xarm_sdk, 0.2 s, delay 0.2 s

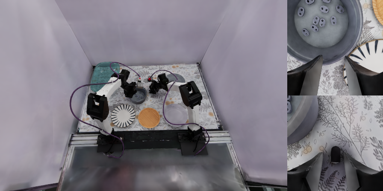R 425 -16 21, 26 76 -59, 94 -35 -4, 39. L 326 144 114, 5 -47 -88, -99 -14 2, 40. Camera -179 38 941, 51 1 -86, -2 -100 -2
right.set_servo_cartesian([425.2, -15.8, 21.3, -175.7, -53.6, 66.2])
right.set_gripper_position(360)
left.set_servo_cartesian([325.6, 144.3, 114.4, 178.5, -28.4, -81.3])
left.set_gripper_position(375)

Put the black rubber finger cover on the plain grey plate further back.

right.set_servo_cartesian([431.0, -11.7, 19.3, -178.6, -54.0, 66.8])
right.set_gripper_position(361)
left.set_servo_cartesian([329.0, 139.2, 124.3, 178.7, -34.1, -79.3])
left.set_gripper_position(380)
